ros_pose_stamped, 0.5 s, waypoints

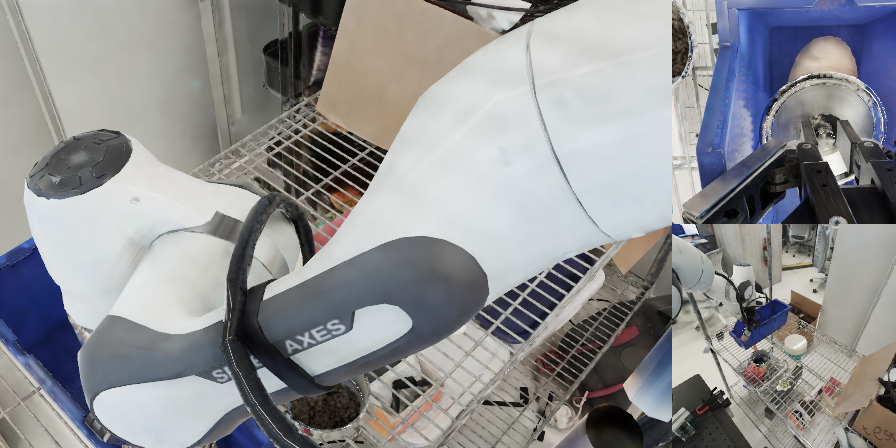R 649 378 73, -1 1 -100, -8 100 1, 23. Camera 293 483 718, 50 -46 -73, -68 -74 0
pose: {position: {x: 0.6492, y: 0.3778, z: 0.0731}, orientation: {x: 0.042, y: -0.999, z: -0.004, w: 0.003}}
gripper: {position: 0.0227}

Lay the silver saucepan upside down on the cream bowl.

pose: {position: {x: 0.6523, y: 0.3787, z: 0.0719}, orientation: {x: 0.043, y: -0.999, z: -0.002, w: 0.000}}
gripper: {position: 0.0234}
